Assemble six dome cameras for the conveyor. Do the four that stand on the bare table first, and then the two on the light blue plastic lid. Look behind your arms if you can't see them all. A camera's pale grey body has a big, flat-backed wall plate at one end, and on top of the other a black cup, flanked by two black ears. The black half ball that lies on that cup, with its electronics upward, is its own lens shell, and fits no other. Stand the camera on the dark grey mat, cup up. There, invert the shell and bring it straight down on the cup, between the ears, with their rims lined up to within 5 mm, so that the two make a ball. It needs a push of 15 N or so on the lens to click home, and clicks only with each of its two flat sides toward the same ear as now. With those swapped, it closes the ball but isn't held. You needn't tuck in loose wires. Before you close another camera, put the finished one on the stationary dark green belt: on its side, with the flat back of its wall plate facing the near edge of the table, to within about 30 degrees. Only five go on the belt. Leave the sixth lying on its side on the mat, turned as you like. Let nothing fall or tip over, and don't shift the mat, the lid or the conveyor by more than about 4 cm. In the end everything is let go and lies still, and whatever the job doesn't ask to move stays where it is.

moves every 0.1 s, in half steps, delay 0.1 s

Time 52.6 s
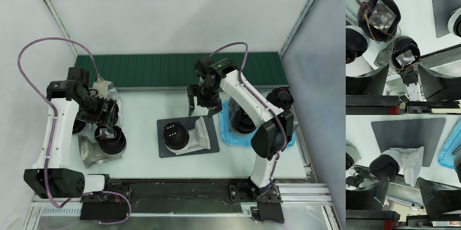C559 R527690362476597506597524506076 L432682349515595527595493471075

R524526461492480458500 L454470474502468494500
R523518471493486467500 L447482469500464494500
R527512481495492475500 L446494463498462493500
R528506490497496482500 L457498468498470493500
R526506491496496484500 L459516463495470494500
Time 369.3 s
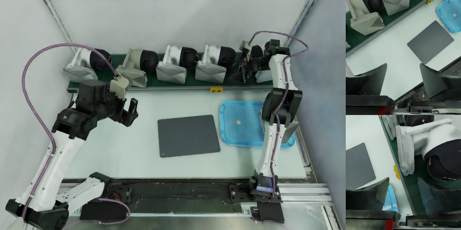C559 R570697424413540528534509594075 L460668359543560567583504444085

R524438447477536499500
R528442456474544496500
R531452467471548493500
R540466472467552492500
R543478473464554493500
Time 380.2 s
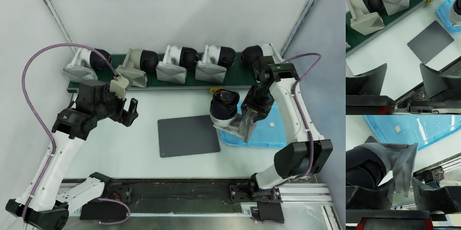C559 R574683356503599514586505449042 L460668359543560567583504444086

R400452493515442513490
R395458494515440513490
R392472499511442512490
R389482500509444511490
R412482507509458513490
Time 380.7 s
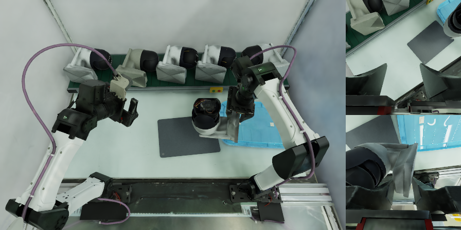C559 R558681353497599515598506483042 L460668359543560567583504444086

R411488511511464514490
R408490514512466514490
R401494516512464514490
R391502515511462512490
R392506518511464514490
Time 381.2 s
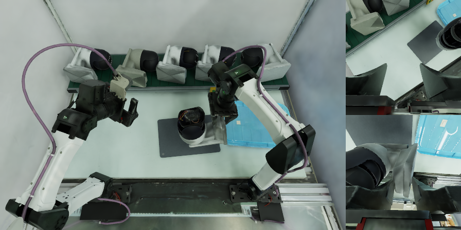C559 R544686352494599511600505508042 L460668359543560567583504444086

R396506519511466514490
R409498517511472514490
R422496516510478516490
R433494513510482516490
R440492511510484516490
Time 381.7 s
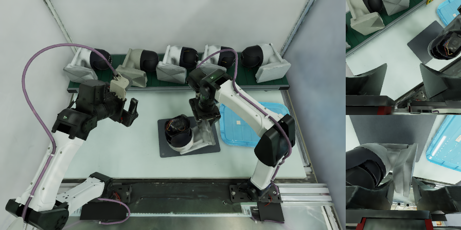C559 R531694353494599509597504525042 L460668359543560567583504444086

R443492508508486515490
R448492505506488514490
R455492505506490514490
R457490504504492514490
R460490502505492512490
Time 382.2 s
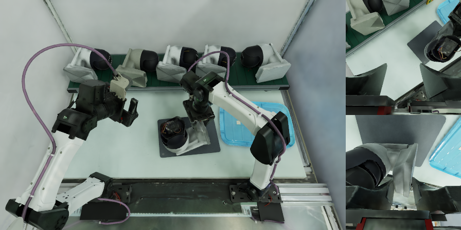C559 R526697354492599510595504531042 L460668359543560567583504444086

R459494498503490511490
R459494498503490511490
R465488498503492511490
R469484499503494511490
R473480498503496511490
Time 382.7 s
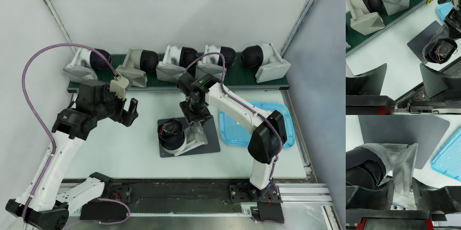C559 R524699355492599510594504535042 L460668359543560567583504444086

R474480496503496511490
R474478496502498513490
R474478496502498513490
R476478497503498511490
R480480498503498511490
R485480502503500509490
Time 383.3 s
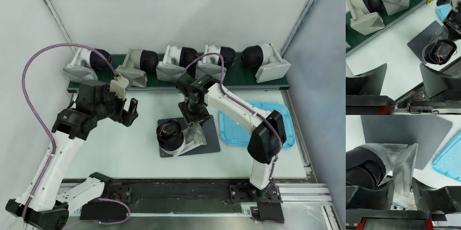C559 R522699354491599509593505536042 L460668359543560567583504444086

R490482505504500507490
R494484505505502506490
R499490504
R502494501
R502494501
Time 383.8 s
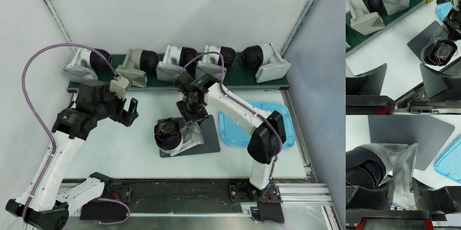C559 R520698355487599510593508537042 L460668359543560567583504444086

R504494499
R504494499
R505510497502504499490
R505526497504506495490
R505544497504506495490
R507558496500504492490
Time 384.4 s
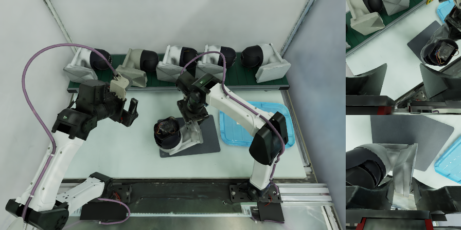C559 R520697355486598512593509536042 L460668359543560567583504444086

R507550498500502492490
R505532504502502494490
R503518505504502495490
R503516503504500495490
R506516500502500494490
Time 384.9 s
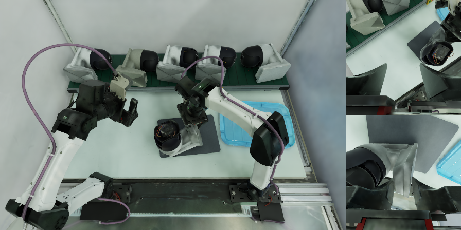C559 R520702354486598512593509535042 L460668359543560567583504444086

R509516498500500492490
R509514498500500494520
R507510498500500494520
R504508499499500496519
R507512496497500495500
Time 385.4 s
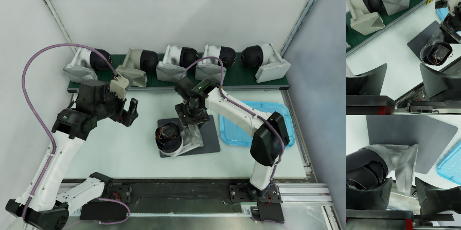C559 R520702355486598514593509535060 L460668359543560567583504444086

R509516497496500493500
R509516497496500493500
R509514497496500493500
R516486494496500493500 L500502500501496490500
R524456490496500493500 L500506500501490482500
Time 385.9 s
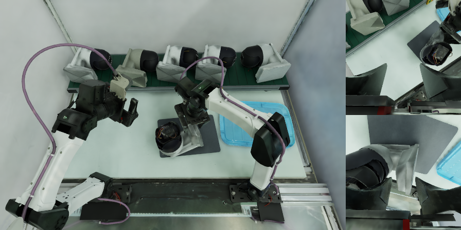C559 R520702354486598514593509535061 L460668359543560567583504444086

R528426490497500495500 L502508501502486473500
R521426498 L502504501502488473500
R513438498503486503525 L505498506504484466500
R509452492505470506525 L508500509504480457500
R500462494507456511518 L508504509503476449500
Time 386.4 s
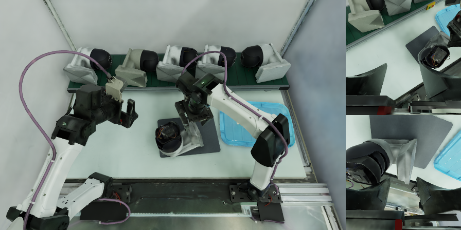C559 R521695352487598512593507536076 L459671358544555571587494450086

R486460498509446517500 L508502509505472443500
R479462502512442522500 L509496511507472442500
R474468505511440524500 L511494512508472440500
R469470507513440525500 L511492514508472440500
R467474505513438525500 L508490515508472440500
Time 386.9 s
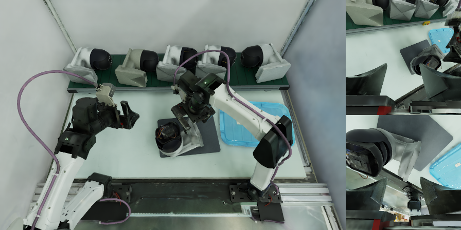C559 R521692351479597510579511560085 L459675358545542579589469465086

R467474505515438527500 L506488514508472440500
R466476502513436527500 L504490516508470440500
R466476500513436527500 L502490515507468442500
R466480500513436527500 L497490516507466442500
R465480500513436527500 L495488517507466442500
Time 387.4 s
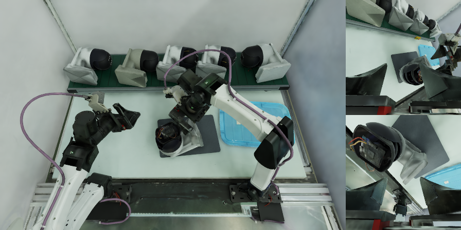C559 R517691351467594505554515583085 L460677358543526587579442479086

R465480500513436527500 L495490515508466440500
R465482498511436526500 L495490515508466440500
R465482500511436526500 L494490513508464440500
R462482501510436528500 L492488514508464440500
R461482503510436528500 L487488515508462440500
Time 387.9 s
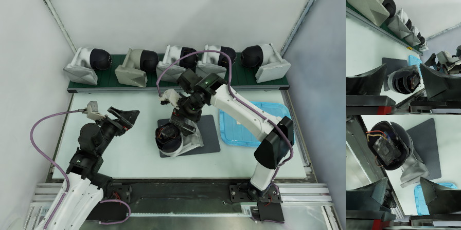C559 R513690350457590497522514596085 L460680359534514593559420490086

R461482503508436528500 L483486514507468454500
R460486502507436525500 L483482514507476469500
R463488499505438525500 L482478511508482481500
R466488496505440525500 L487482509507488490500
R475488494502452520500 L493490504506492493500
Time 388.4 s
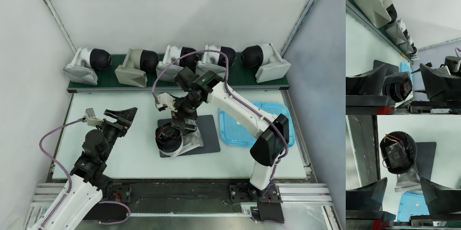C559 R508688350451586486487509599085 L460679361524507597543410496086

R475488494502454520500 L495494503504496495500
R474486496502452521500 L498496501
R476490497501458519500
R482492497497470516500
R489492497497482511500
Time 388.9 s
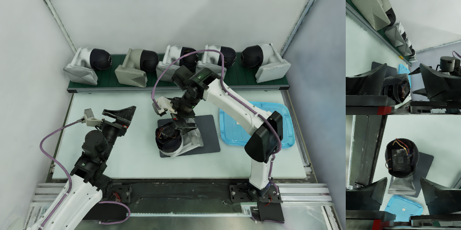C559 R504688350449583476463504593085 L459678361522504597541409495086

R490490497495488509500
R490490499495492509500
R490490499495494509500
R492494500494496507500
R496498499494498505500
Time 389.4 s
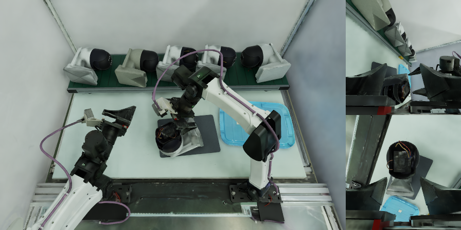C559 R503687350448581473457503590085 L459678361522504597541409495086

hold
hold
hold
hold
hold
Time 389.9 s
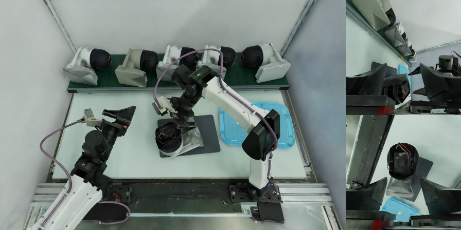C559 R503687349447580471456504590085 L459678361522504597541409495086

R499506498502504501500
R495510494504506501500
R494514492504508501500
R493510489507510504500
R491498489510512507500
R487492488514512508500
R488486492512508508500
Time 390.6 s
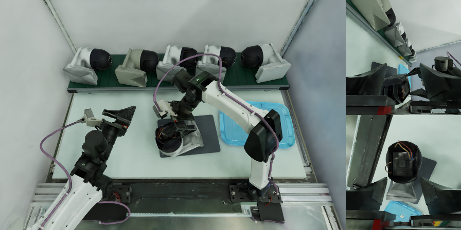C559 R503692348446579472460505591085 L459678361522504597541409495086

R490488497511506505500
R495490503510506503500
R498492501508506500500
R497498497507504498500
R495502494505502497500
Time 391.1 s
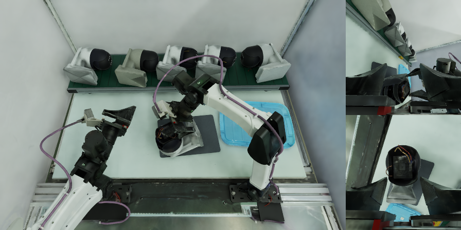C559 R501691348443578474461502592085 L459678361522504597541409495086

R492506493
R492510493503500497500
R491516495502498494500
R493516496502498494500
R494516498502500494500
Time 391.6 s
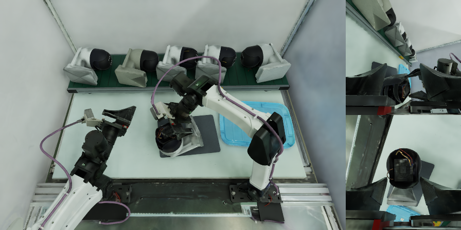C559 R500691346444578474460502592085 L459678361522505597541409495086

R498516501502500494500
R498516501502500494500
R499516504502502494500
R499516504502502494500
R499516504
R499514502
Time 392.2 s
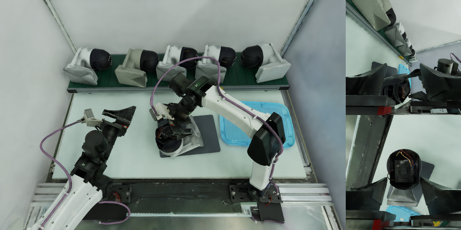C559 R499692346444579474460502592085 L459678361522505597541409495086

R500510500
R500506500
hold
hold
hold
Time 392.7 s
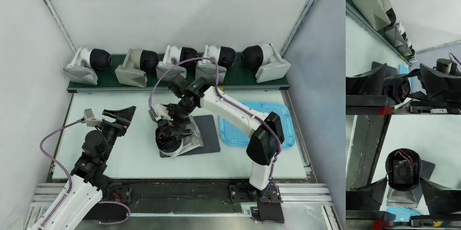C559 R499693347446580475461502592085 L459678361522505597541409495086

R501500498500498500460
R501500498500498500460
R501500498500498500460
R501500498500498500460
R501500498500498500460
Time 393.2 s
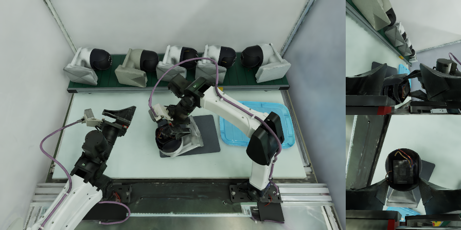C559 R499693347446580475461502592073 L459678361522505597541409495086

R501500498500498500460
R499470498
R497440497
R495410496
R495388496
R502396499491510508490
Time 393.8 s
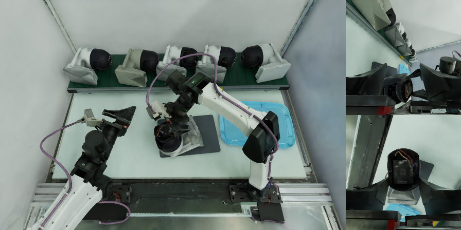C559 R498687347446580474460503592073 L459678361522505597541409495086

R508414500480522513490
R516442503466532515490
R512454508458540521490
R508450515458544527490
R500448513459544534490
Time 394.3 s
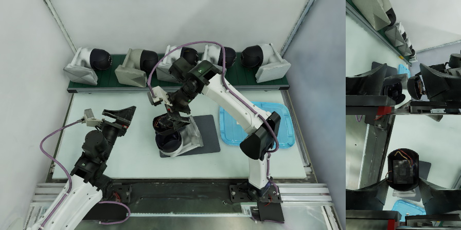C559 R499677349440575474473511596073 L459678361522505597541409495086

R497434510463542539490
R495414511468542543490
R495402511472542546490
R495402511472542546490
R495404509470542545490
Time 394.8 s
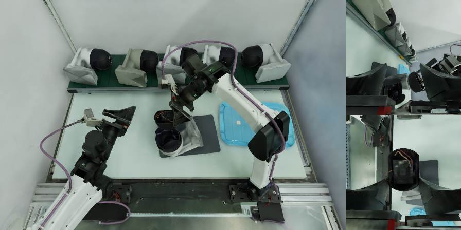C559 R500676352425562477498532595073 L459678361522505597541409495086

R497402510470540545490
R497398511471540548490
R499396510473540548490
R500394506475538547490 L522486484506512493500
R501390504477536548490 L544470465510524486500
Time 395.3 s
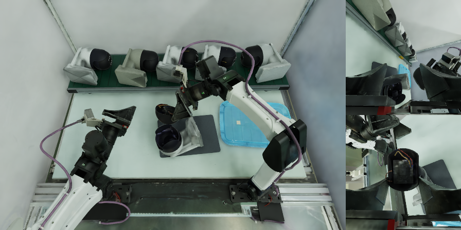C559 R501670354412546489517554583073 L459678361522504597541409495086

R501398504486526540490 L544470465510526486500
R504402499486524540490 L557468457511534484500
R507406496486526540490 L559468455510536482500
R509418492488522534490 L554470460509532484500
R513416483487524536490 L559462455512536481500
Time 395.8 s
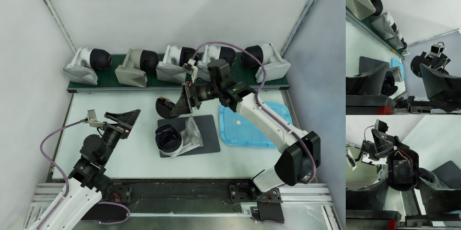C559 R502664353405531500522570568073 L467672354538496593532407483086

R514410481489528538490 L560458453515536479500
R515424484492524533490 L552464459514532481500
R516424474490526534490 L558458453515536479500
R516422469489528538490 L559452451515536477500
R515434471490526533490 L552458457514532481500
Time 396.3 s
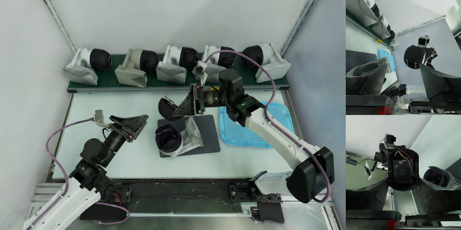C559 R504659348402519509521582553073 L477666346555486583518406472086

R514432460489526536490 L555460456514534481500
R511426464493524538490 L551464461512530481500
R513436462492526535490 L552464459512532481500
R511438478498520529490 L549464469511528483500
R507436496505516525490 L541466481510520486500
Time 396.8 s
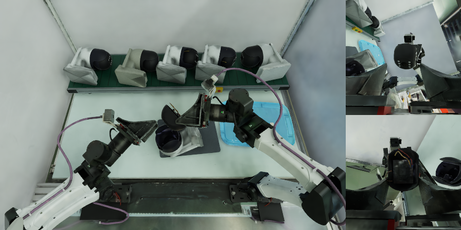C559 R506657338402510518516591538073 L487660339568475569503407464086

R505442510509512519490 L534468489508516488500
R505454512510510516490 L531468488507514490500
R504458507511508514490 L522464488508512488500
R504458507513508512490 L518458489510510488500
R505462506513506512490 L518456489510510488500
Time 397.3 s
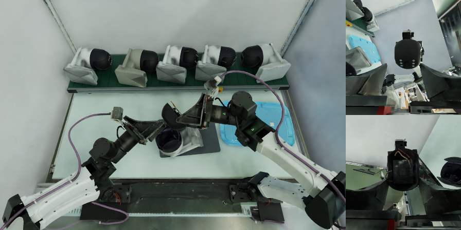C559 R506654338403506522513593535073 L493659338572473564497407463086

R506468502512504510490 L518456489510508488500
R504476499508502507490 L518458489510510488500
R502488501505500504490 L514462489507508490500
L507464492507504490500
L502464492507504492500
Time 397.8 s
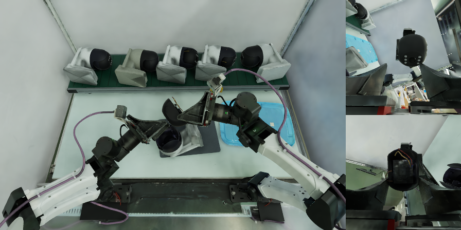C559 R507649338403499524509591541073 L496657338574471561494408462086

R499504502 L500466492507504492500
R499506502 L502470494506502493500
R499506502 L502472494504502493500
R499506502 L501476496504502493500
R498506499 L501486496
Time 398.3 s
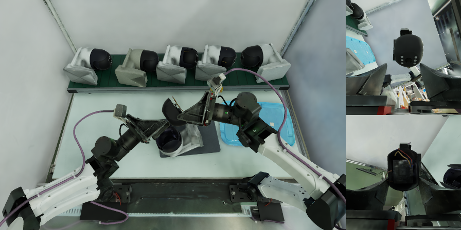C559 R507649338403499524509591541073 L496654337574467559491409460086

R498504499 L502496499
R498504499
hold
hold
hold
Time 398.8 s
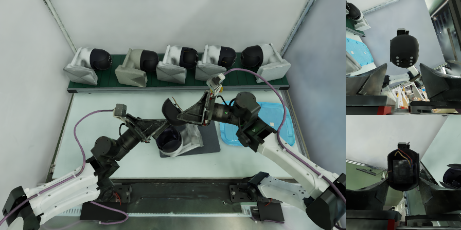C559 R507650338403499524509591540073 L496653337574466558490409459086

hold
hold
hold
hold
hold
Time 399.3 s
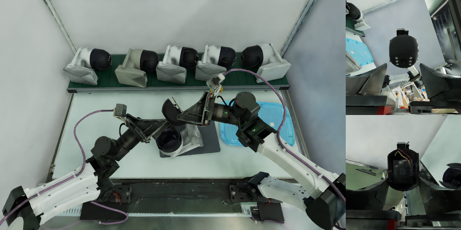C559 R507650338403500524510591540073 L496653337574466558490409460086

hold
L499502502
L497502503502500499500
L497502503
L496502505503500497500
L496504505504502495500
L494506505504502495500
L494510507
L493514502
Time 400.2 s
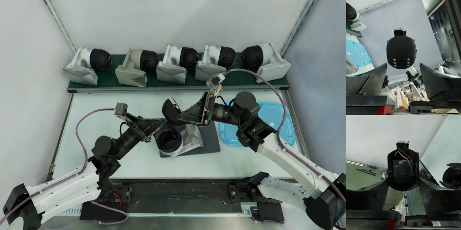C559 R507650338403500524510591540073 L497651337573462556486410458086

L495516503
L495522503
L502522509
L509518513496498505500
L512506514
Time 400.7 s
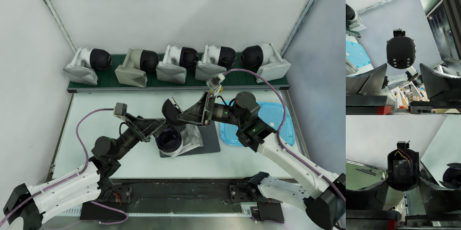C559 R507650338403500524510591540073 L496652337573461556486411457086

L514496515497500503500
L513484512
L511474512
L511476512
L508482509
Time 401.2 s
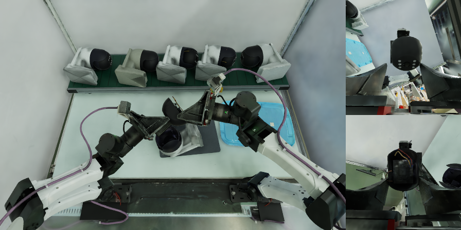C559 R507650339403500525510591540073 L499653339574464556487409460086

L504488507
L501490504
L501490504
L501490504
L501490504
L499490504
